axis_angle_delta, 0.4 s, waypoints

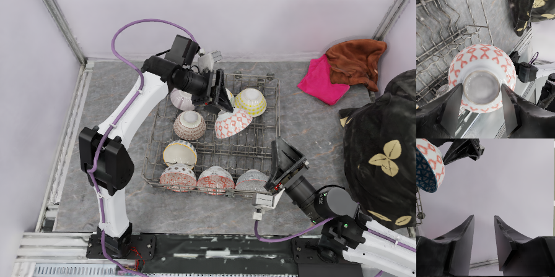R 200 -122 315, 72 66 20, -18 -10 98, 29. L 350 5 249, 8 -78 -62, -33 -61 72, 51. Camera -143 26 978, 48 2 -88, 2 -100 -2

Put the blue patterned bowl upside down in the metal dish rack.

right position: -1.4 -5.0 -8.0; rotation: 0.08 0.81 -0.59 27.6; gripper: 2.8
left position: 4.0 0.1 -3.0; rotation: 0.70 -0.71 -0.02 23.6; gripper: 1.4
